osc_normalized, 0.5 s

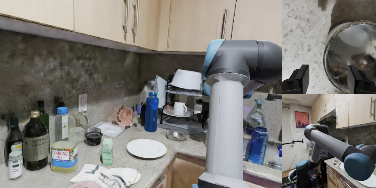R 346 -595 133, -7 -7 -100, -70 -70 9, 40. Camera 83 460 475, 58 -80 -17, -80 -60 6

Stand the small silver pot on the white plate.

[0.000, -0.008, -0.304, 0.000, 0.000, 0.000, 0.29]
